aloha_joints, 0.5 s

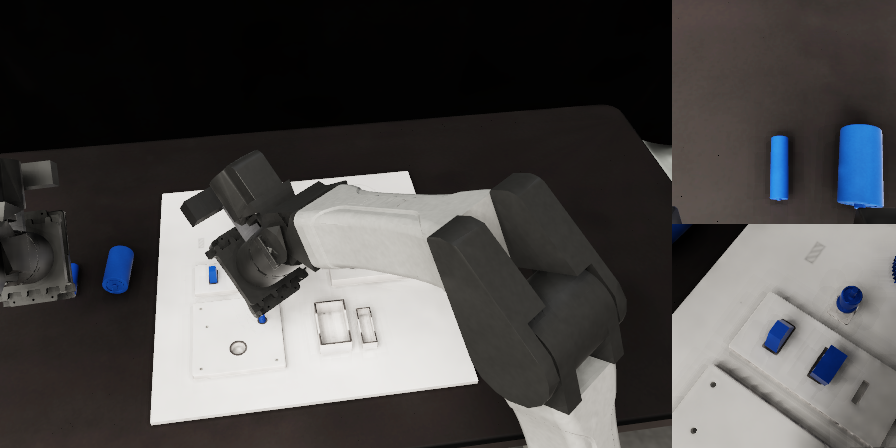R joints 34 117 85 -24 0 0, 397 18 37, 47 32 -83, 56 -83 0, 10. L joints 1 102 66 -12 0 0, 439 261 63, 67 2 -74, 3 -100 0, 26. Camera -121 10 706, 69 -12 -71, -16 -99 0
[0.022, 1.775, 1.156, -0.215, -0.003, -0.005, 0.35, 0.590, 2.038, 1.477, -0.411, -0.003, -0.003, 0.13]

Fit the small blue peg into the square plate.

[0.022, 1.775, 1.156, -0.215, -0.003, -0.005, 0.35, 0.593, 1.962, 1.313, -0.218, -0.006, -0.008, 0.00]
